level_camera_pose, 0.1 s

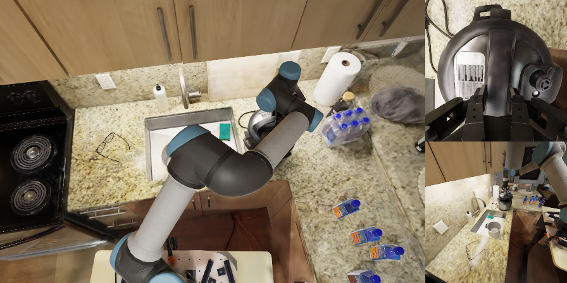R 276 1022 632, 2 100 -7, 29 -7 -95, 28. Camera 1501, 0 89 45, 100 0 0
R569756408502600493529493405028

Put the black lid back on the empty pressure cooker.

R569757408502600493529493405000
